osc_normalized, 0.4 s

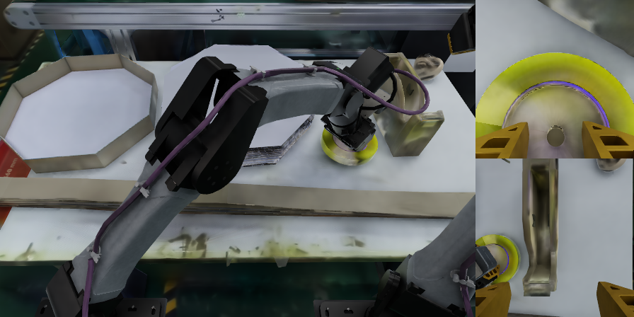R 390 -402 251, 46 3 -89, 5 -100 -1, 59. L 377 -250 38, 34 -44 -83, -79 -62 0, 33. Camera -81 0 551, 61 1 -80, 1 -100 0

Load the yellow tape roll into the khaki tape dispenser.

[0.000, 0.000, 0.000, 0.000, 0.000, 0.000, -0.24, 0.000, 0.002, 0.000, 0.001, -0.006, -0.003, 1.00]
